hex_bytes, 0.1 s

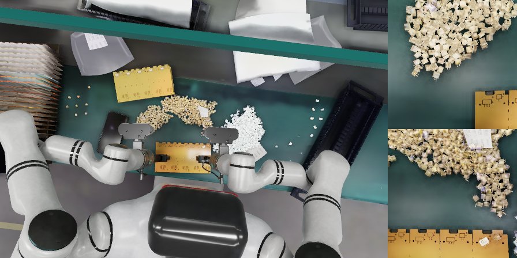R 51 872 -60, -19 98 1, 98 19 -3, 46. L -120 872 -58, 19 98 -4, 98 -19 -3, 45. Camera 893, 0 100 5, 100 0 0

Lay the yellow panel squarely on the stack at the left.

7FF7DA80E8008008004647FC82980F80080080044D
